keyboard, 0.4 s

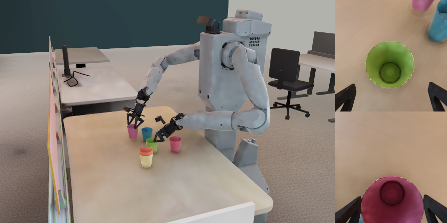R -235 780 1869, -37 88 -31, -64 0 77, 76. L -56 788 1690, -65 69 32, 44 -1 90, 88. Camera 897, 0 34 94, 100 0 0

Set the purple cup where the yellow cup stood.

R> a1 f15 s5 x5 L> a23 f10 w4 z2
